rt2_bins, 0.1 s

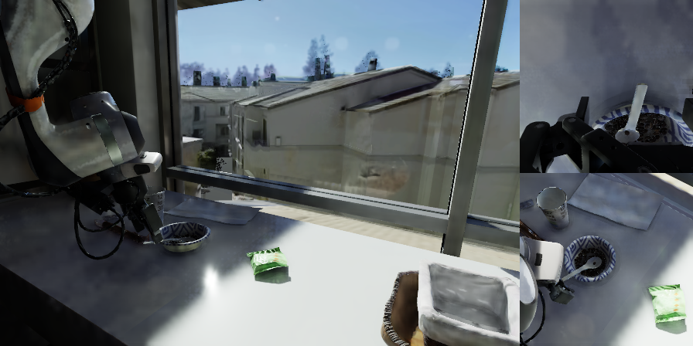R 466 106 67, 28 -8 -96, 22 98 -2, 87. Camera 13 -473 395, 83 50 -23, 52 -86 2

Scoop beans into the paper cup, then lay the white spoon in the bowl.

0 128 128 125 128 128 128 0
